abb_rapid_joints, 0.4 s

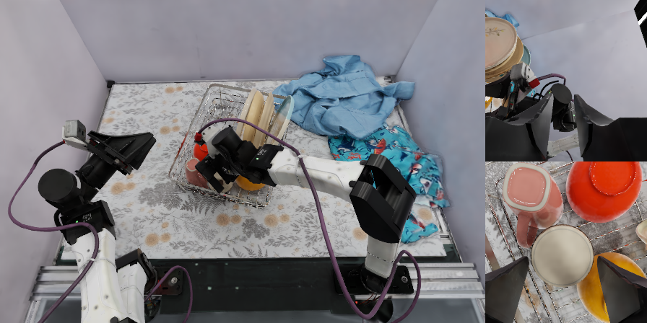R joints 56 108 79 -15 3 2, 285 105 110, 45 56 -70, 79 -61 2, 80. L joints 26 39 28 28 60 -93, 243 243 338, 82 -55 15, -23 -8 97, 26. Camera -128 22 849, 52 2 -86, 0 -100 -2
T_ROB_R: MoveAbsJ [56.2,108.4,79.4,-15.1,3.5,2.5], vmax, fine, tool0;
T_ROB_R: g_MoveTo 79.6;
T_ROB_L: MoveAbsJ [26.0,39.4,28.1,27.8,60.0,-93.4], vmax, fine, tool0;
T_ROB_L: g_MoveTo 25.9;

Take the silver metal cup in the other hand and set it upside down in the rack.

T_ROB_R: MoveAbsJ [56.2,107.5,81.2,-17.8,3.4,2.5], vmax, fine, tool0;
T_ROB_R: g_MoveTo 81.2;
T_ROB_L: MoveAbsJ [34.9,33.1,26.3,30.9,69.4,-101.1], vmax, fine, tool0;
